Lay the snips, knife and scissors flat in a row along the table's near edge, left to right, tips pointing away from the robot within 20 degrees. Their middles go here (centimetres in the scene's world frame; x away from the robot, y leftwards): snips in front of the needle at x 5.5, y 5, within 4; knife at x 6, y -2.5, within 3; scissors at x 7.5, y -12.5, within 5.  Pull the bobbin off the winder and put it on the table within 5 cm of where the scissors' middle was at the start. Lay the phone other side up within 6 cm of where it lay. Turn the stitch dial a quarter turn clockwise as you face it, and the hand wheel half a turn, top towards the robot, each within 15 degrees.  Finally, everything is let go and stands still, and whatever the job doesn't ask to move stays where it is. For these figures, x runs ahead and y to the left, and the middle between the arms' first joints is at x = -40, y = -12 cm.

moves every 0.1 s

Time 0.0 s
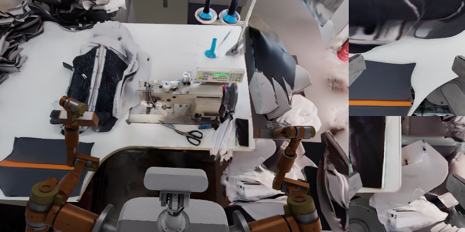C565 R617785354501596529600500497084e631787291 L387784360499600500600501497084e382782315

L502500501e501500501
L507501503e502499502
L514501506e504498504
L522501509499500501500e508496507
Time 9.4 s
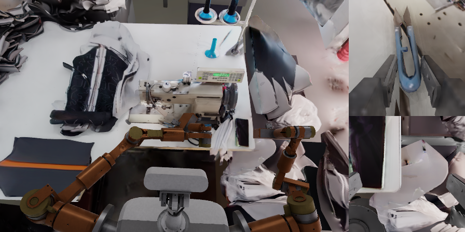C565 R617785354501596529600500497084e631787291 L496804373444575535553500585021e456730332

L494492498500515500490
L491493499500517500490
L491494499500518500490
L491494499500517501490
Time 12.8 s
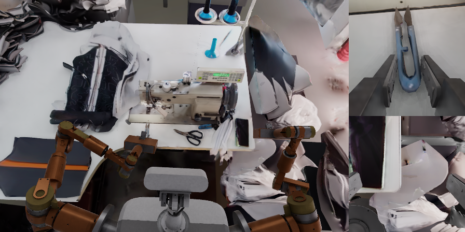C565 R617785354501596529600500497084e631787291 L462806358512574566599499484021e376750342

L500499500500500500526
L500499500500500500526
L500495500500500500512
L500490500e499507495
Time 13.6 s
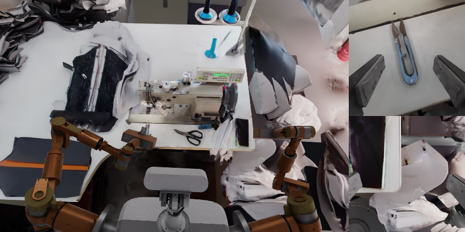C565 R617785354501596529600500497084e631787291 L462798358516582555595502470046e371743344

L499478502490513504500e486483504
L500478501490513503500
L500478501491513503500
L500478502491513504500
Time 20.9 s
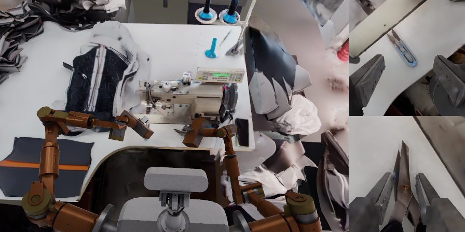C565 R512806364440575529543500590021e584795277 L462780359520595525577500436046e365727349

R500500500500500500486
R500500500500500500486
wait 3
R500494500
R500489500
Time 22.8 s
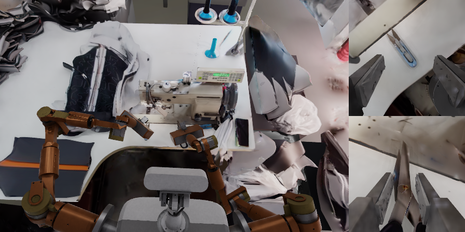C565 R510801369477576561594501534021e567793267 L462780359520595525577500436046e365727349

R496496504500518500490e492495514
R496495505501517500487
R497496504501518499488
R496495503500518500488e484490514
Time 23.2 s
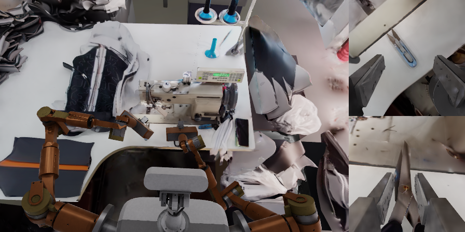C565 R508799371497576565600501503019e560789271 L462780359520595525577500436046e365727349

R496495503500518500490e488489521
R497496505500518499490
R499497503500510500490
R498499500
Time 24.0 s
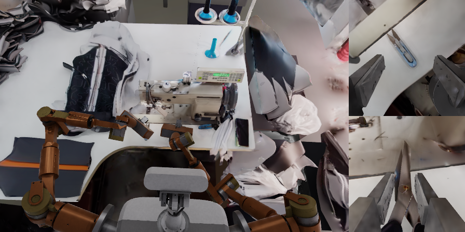C565 R508798372511576564599500483019e555785277 L462780359520595525577500436046e365727349

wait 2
R497508505e504500506
R491525513e509500517
R492529515500501500490e510499518
R498515508e504499509
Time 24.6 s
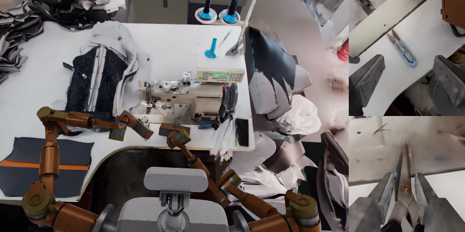C565 R505806376511576565598501483019e558785282 L462780359520595525577500436046e365727349

R500501502
hold
hold
hold
R500500500500500500540
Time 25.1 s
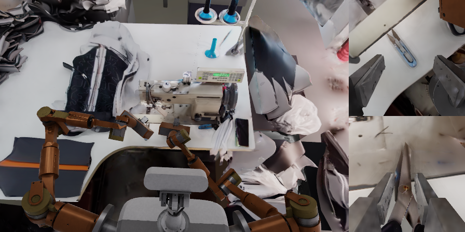C565 R505805377511575565598501483019e558785283 L462780359520595525577500436046e365727349

R500499500500501500540
R500494500500500500524
R499489500
R509488500501499492500
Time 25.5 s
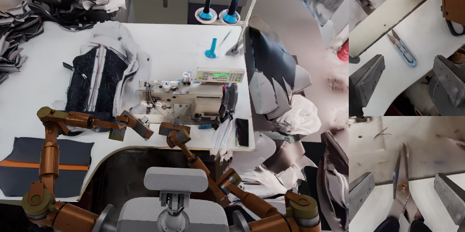C565 R506804377513575565599498483058e558784284 L462780359520595525577500436046e365727349

R518488501502497484500e504497515
R520487501502496483500e506498515
R521486501502496483500
R520487500502496483500
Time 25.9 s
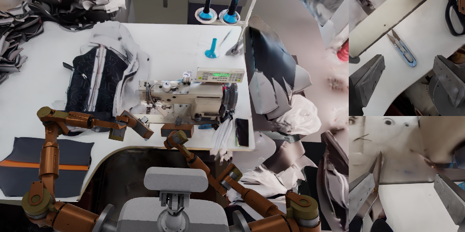C565 R514798376527569567596473489058e560784288 L462780359520595525577500436046e365727349

R520487501502496483500
R520487501503497483500
R520487500503497483500e503502499
R520487500502496483500e503504496
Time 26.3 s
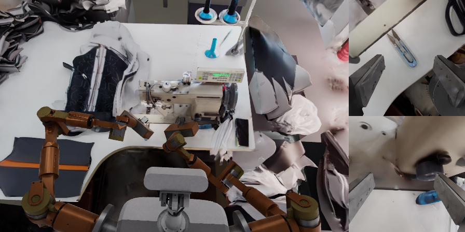C565 R523792377540558571586449493058e563784291 L462780359520595525577500436046e365727349

R519487501502496483500
R519487500502496483500
R521487500502496483500
R512493500502498490500e503504494
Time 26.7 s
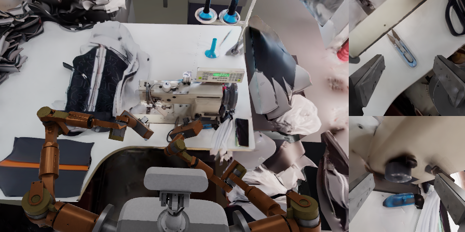C565 R530787376548547574572431497058e567786292 L462780359520595525577500436046e365727349

R503498500e496502491
hold
hold
hold
R503508507e501502496
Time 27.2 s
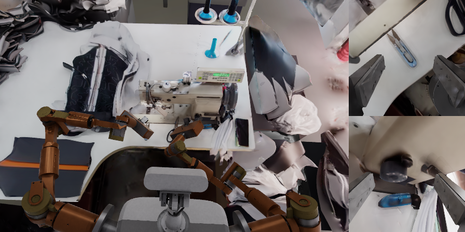C565 R531787376549545575570429496058e567786290 L462780359520595525577500436046e365727349

R511526518e506507489
R513530518e508508488
R507516507e504504494
R502503501
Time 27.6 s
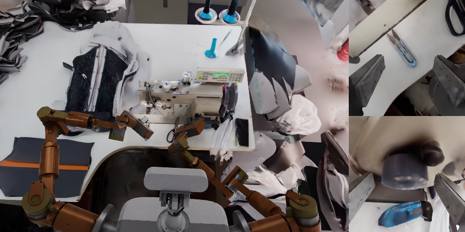C565 R536797381549545574570429497058e569789286 L462780359520595525577500436046e365727349

hold
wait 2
R500500500500500501495
R500500500500500501495
R500500500500500500495
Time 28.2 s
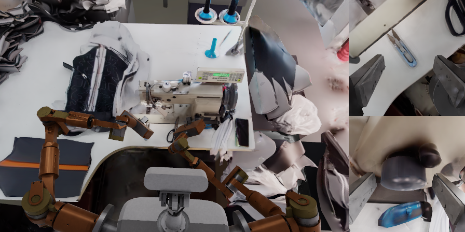C565 R535796381549545575570429497054e569789286 L462780359520595525577500436046e365727349

R500500500500500500495
R500500500500500500495
R500500500500500500495
R500500500500500500495
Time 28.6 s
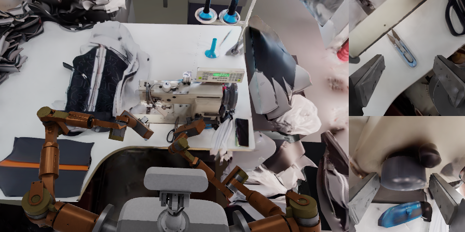C565 R535796381549545575570429497047e569789286 L462780359520595525577500436046e365727349

R500500500500500500495
R500500500500500500495
R500500500500500500495
R500500500500500500495
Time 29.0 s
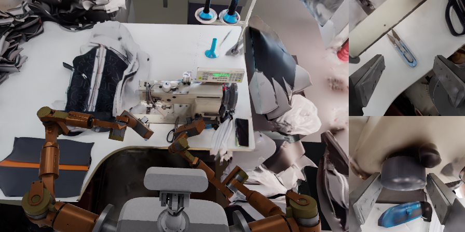C565 R535796381549545575570429497041e569789286 L462780359520595525577500436046e365727349

R500500500500500500495
R500500500500500500495
R500500500500500500495
R500500500500500500495
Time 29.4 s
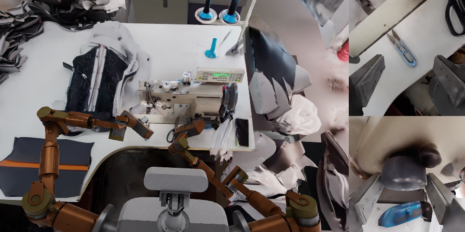C565 R535796381549545575570429497040e569789286 L462780359520595525577500436046e365727349

R500500500500500508507
R499501500500500517500
R500501500500500519500
R500501500500500518500
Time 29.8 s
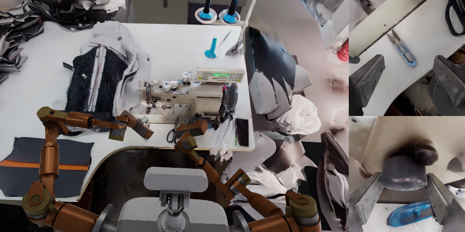C565 R535796381537555575585447497040e571791283 L462780359520595525577500436046e365727349

R499502500500500518500
R499501500500500519500
R500500500500500519500
R500501500500500519500
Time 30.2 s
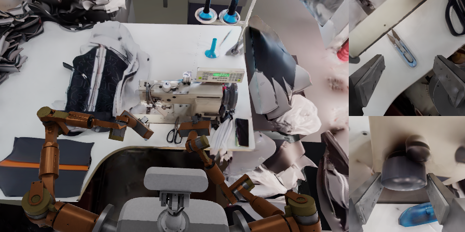C565 R535797382523561576595470496040e575793279 L462780359520595525577500436046e365727349

R499501500500500519500
R499501499500500518500
R500501499500500518500
R500500500500500519500
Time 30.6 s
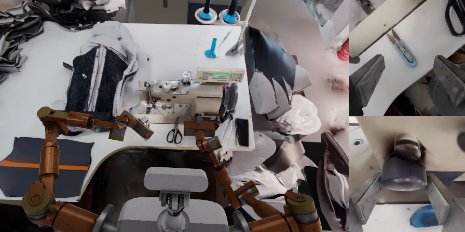C565 R534797382504564576600498496040e579795274 L462780359520595525577500436046e365727349

R500500500500500519500
R499501500500500518500e520505493
R499501500500500518500e522505493
R501500500500500518500
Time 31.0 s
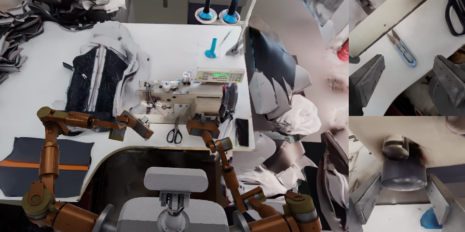C565 R533797382484561577595530496040e587798268 L462780359520595525577500436046e365727349

R501500499500500519500
R500501499499500519500
R500501499499500518500
R500501499500500518500
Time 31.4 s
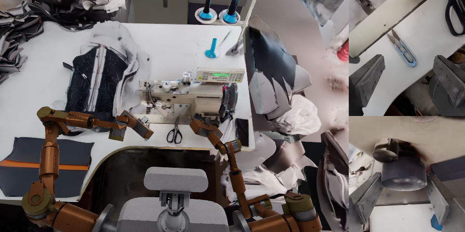C565 R533796382469555577585553497040e593799262 L462780359520595525577500436046e365727349

R500500500500500518500
R501500500500500518500
R501501499500500510500
R501502499
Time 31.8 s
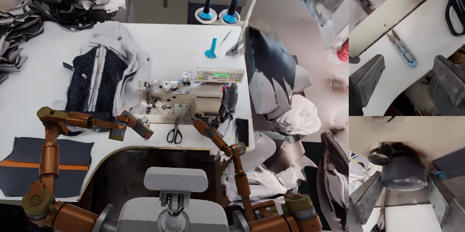C565 R533796382457545578570572497040e598800257 L462780359520595525577500436046e365727349

hold
hold
R500500500500500500514
R500500500500500500512
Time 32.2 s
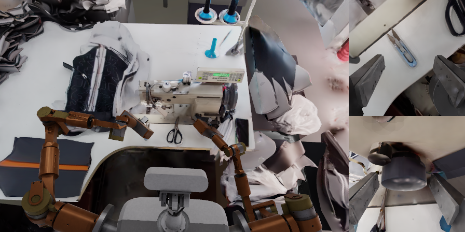C565 R533796382457545578570571497049e598800257 L462780359520595525577500436046e365727349

hold
hold
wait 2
R502497497
R504495493
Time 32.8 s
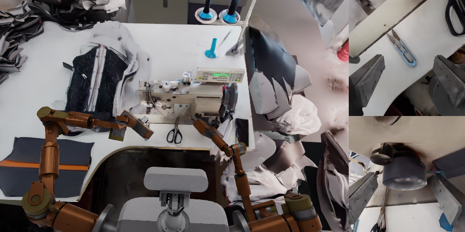C565 R533796381457545578570571497052e598800257 L462780359520595525577500436046e365727349

R504493493
R504494492
R505494492
R505495492
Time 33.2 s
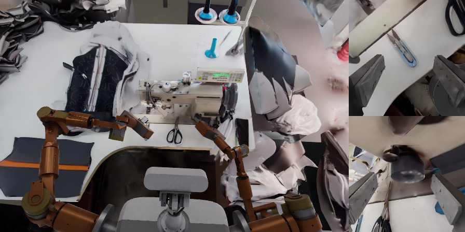C565 R535792378457545578570571498052e600801255 L462780359520595525577500436046e365727349

R503497496
hold
hold
hold
R503501500502497495500e508500504
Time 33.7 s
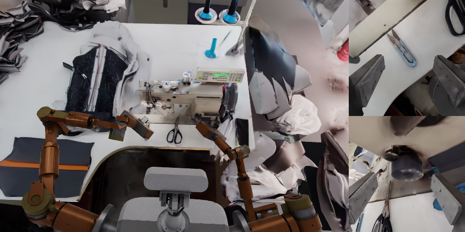C565 R536792377457545578570571498052e600801254 L462780359520595525577500436046e365727349

R513505498506491483500e528499514
R528509497510485469500e551496525
R539513496511480461500e565491532
R547515496511480460500e567485531
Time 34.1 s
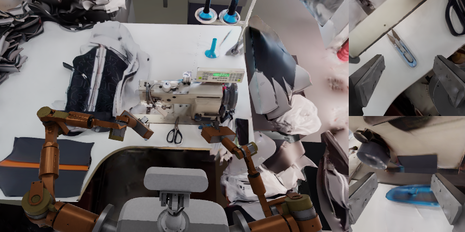C565 R549797374463556574593528525052e621798263 L462780359520595525577500436046e365727349

R546514497509483464500e558483524
R531509498505490477500e536487516
R513502500501497492500e514494507
R503500500
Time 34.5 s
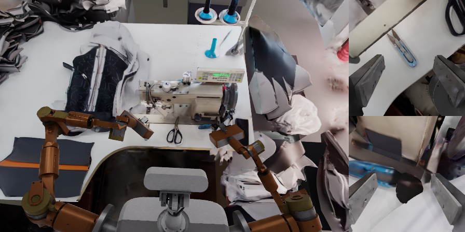C565 R560800373470562573593500538052e636794269 L462780359520595525577500436046e365727349

hold
hold
hold
R500500501500499500460
R499501502500499500460
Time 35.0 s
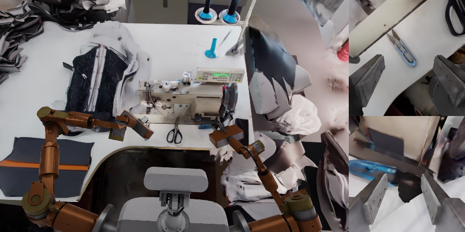C565 R559800373469562572592501539024e636794269 L462780359520595525577500436046e365727349

R500502502500500499469
R500500503501500500484
hold
R500501501
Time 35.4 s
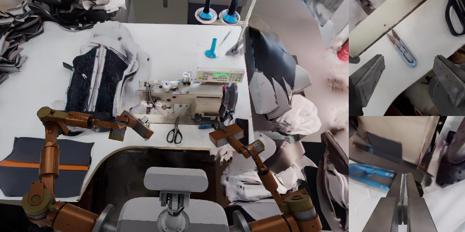C565 R559800374469561573592500539000e636794269 L462780359520595525577500436046e365727349

R500501502
R500501503
R500501503
hold
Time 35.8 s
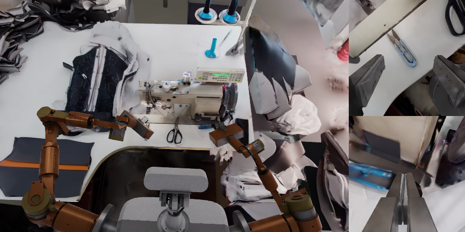C565 R559801375469561573592500538000e636794269 L462780359520595525577500436046e365727349

R499500501
R499500502e495502500
R500501503
R500501502
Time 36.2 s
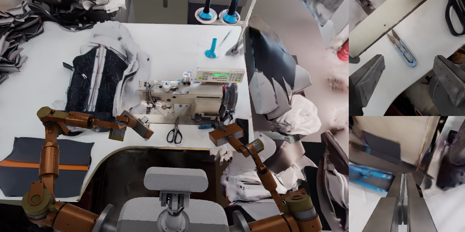C565 R559801376469561573592500539000e635794269 L462780359520595525577500436046e365727349

hold
R500501501
R500502501
R500503500
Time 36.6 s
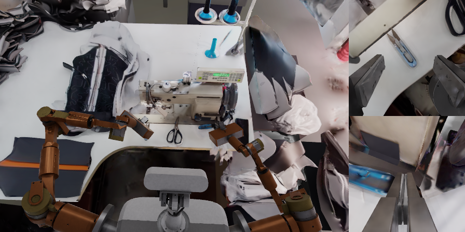C565 R559801376469561573592500539000e635794269 L462780359520595525577500436046e365727349

R500503500
R500502500
R500501500
R500502500
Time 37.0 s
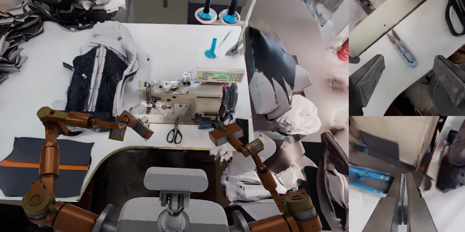C565 R559802376469561573592500539000e635794269 L462780359520595525577500436046e365727349

R500503501
R499503501
R500502500e495502497
R500503500
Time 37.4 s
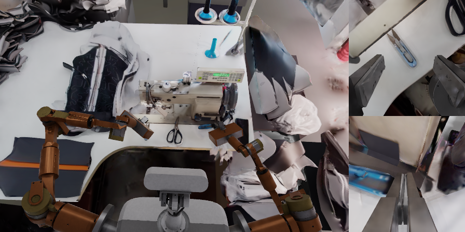C565 R559802377469560574592500539000e635794268 L462780359520595525577500436046e365727349

R500503499
R500500500
hold
hold
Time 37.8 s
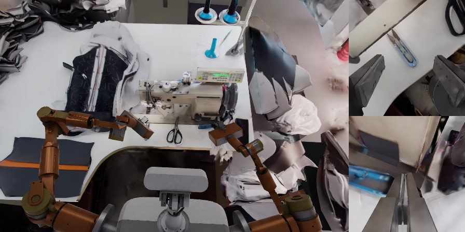C565 R559802377469560574592500539000e634795268 L462780359520595525577500436046e365727349

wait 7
R496500495500499500500
R493500490500497500500
R492500488500497500500
R492500489500497500500
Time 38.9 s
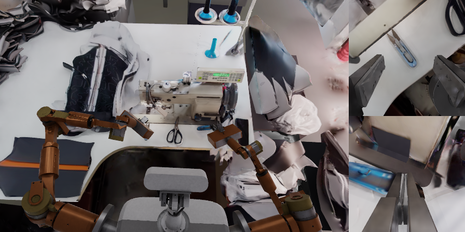C565 R556802373467560573591500542000e635795266 L462780359520595525577500436046e365727349

R495500494
R495500493
R493500489500498500500
R491500488500497500500
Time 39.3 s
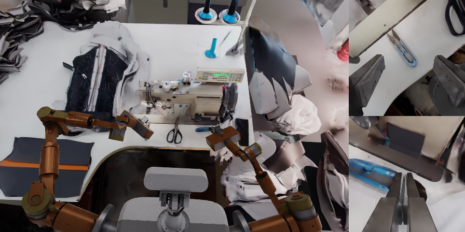C565 R553802370465560572590500544000e635795265 L462780359520595525577500436046e365727349

R492501489500497500500
R495500494
R495500494500498500500
R494501491
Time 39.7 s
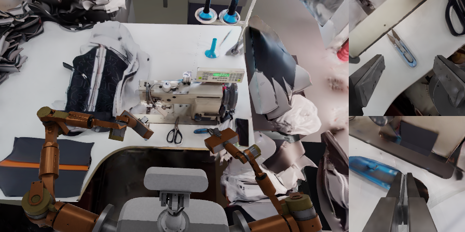C565 R551802367463560571588500547000e635795264 L462780359520595525577500436046e365727349

R493500490500498500500e496503492
R493500491500497500500
R494500492
R497500495
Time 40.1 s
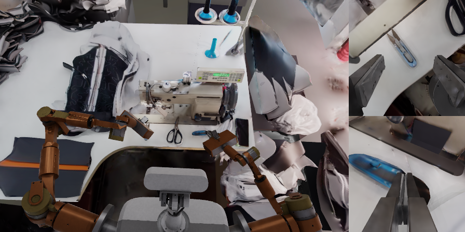C565 R548802363461560570587499550000e634796262 L462780359520595525577500436046e365727349

R497500495500499500500
R496501494500498500500
R496501494
R497500495500499500500
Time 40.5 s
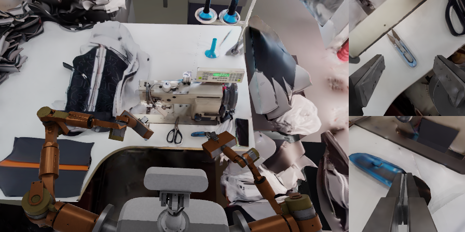C565 R547802361459560569586499551000e634796261 L462780359520595525577500436046e365727349

R496500495
R496500496500499500500e495502494
R497500496
R498501496499499501500
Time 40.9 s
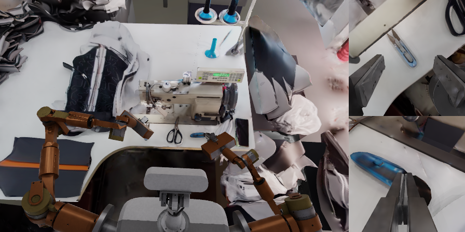C565 R545802359458560568585499553000e632796259 L462780359520595525577500436046e365727349

R498500497
R497500497
R498500497500499500500
R499500498
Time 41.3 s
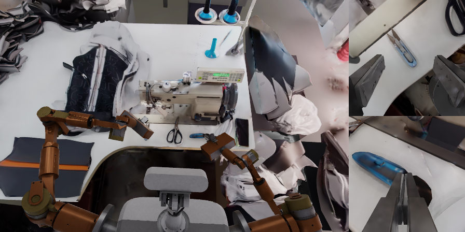C565 R544802358457560568585500553000e632797259 L462780359520595525577500436046e365727349

R499501498e495502495
R500496498e494502495
R501492497
R501495498
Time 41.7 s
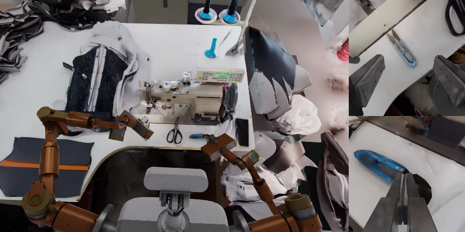C565 R545802357457561567584500554000e631797258 L462780359520595525577500436046e365727349

hold
hold
hold
R500494501500500500540
R500489501500500500540
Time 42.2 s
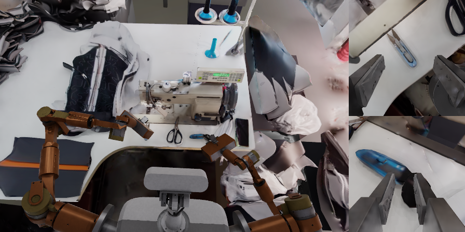C565 R545801356458561566584500554029e631797257 L462780359520595525577500436046e365727349

R512486500503504501540
R523483500506508501540
R527483499506510501531
R527483499506510502509
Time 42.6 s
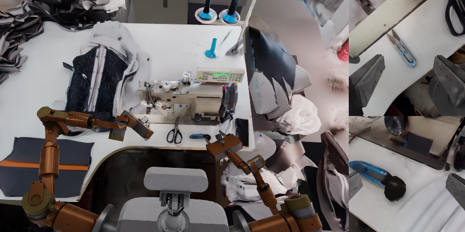C565 R554793357465555576590498543084e632797253 L462780359520595525577500436046e365727349

R516491499503506501500
R504500499e495501492
Re496501496
hold
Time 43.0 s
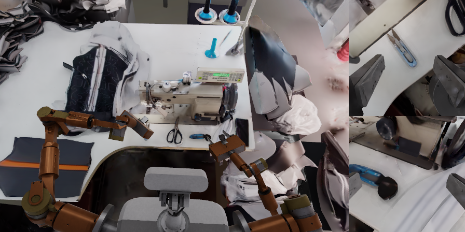C565 R556791356467553578592498540084e632797249 L462780359520595525577500436046e365727349

hold
hold
R502501501501501500500e501500498
R509503504501505501500e501500492
R519506508502510502500e500500485
